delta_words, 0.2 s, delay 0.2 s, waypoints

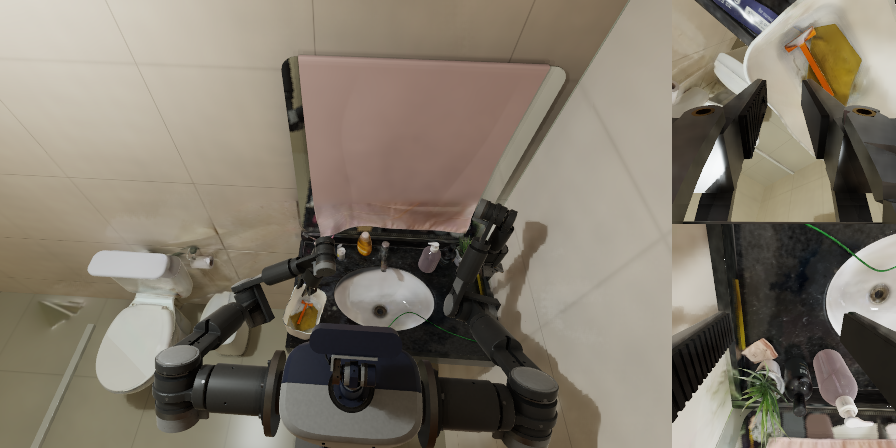R 485 1151 575, 1 100 -3, -100 2 4, 75. L -121 1220 562, -27 96 1, 57 17 -80, 26. Camera 1383, 0 82 57, 100 0 0

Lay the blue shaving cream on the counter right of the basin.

R right 0 tipaway 0 L left 7 away 64 tipnear 4 cw 40 open 16
